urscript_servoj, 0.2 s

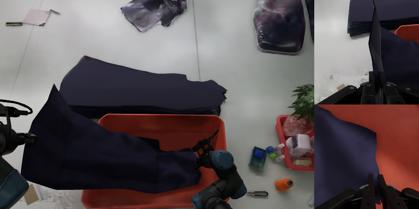R joints -56 -100 -131 -22 89 -5, 485 -147 53, 25 15 -96, 61 -79 4, 9. L joints -36 -70 -79 -103 73 51, 385 475 561, 43 6 -90, 0 -100 -7, 9. Camera 146 52 1277, 47 3 -88, 6 -100 0
servoj([-0.9832, -1.7434, -2.2885, -0.3829, 1.5610, -0.0953]) # right
rq_move(229) # right
servoj([-0.6311, -1.2199, -1.3726, -1.7927, 1.2654, 0.8913]) # left
rq_move(228) # left

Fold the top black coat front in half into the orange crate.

servoj([-0.9777, -1.7559, -2.2992, -0.3561, 1.5559, -0.0914]) # right
rq_move(254) # right
servoj([-0.6396, -1.2137, -1.3810, -1.7838, 1.2708, 0.8945]) # left
rq_move(255) # left
